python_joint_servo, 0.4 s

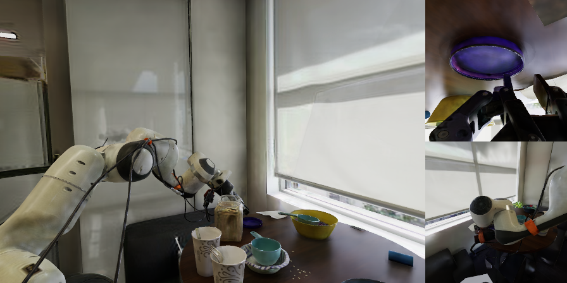R joints 39 41 -10 -75 -43 129 87, 757 330 47, 59 -35 -73, 50 87 -1, 31. Camera 168 -555 424, 43 90 -6, 90 -43 -1
arm.servo_j([0.684, 0.723, -0.176, -1.315, -0.750, 2.259, 1.525])
arm.gripper.move(0.031)

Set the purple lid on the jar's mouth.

arm.servo_j([0.663, 0.795, -0.182, -1.259, -0.747, 2.294, 1.523])
